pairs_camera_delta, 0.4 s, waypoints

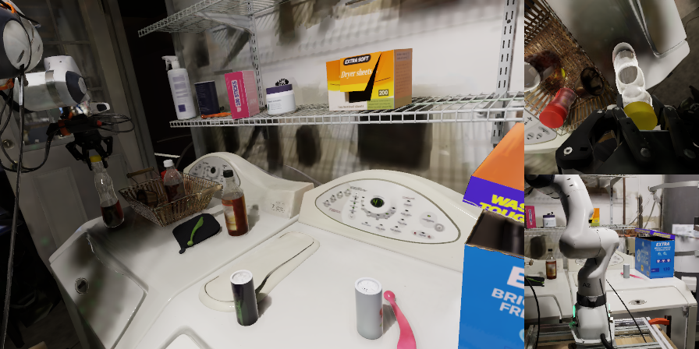R -549 -29 1004, 9 89 45, -98 16 -13, 43. Camera 412, -13 -95 -29

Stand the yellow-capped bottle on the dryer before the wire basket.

position x=+1 y=+7 z=-3 rotation rx=-0.1 ry=+0.0 rz=-0.3 grip=+26
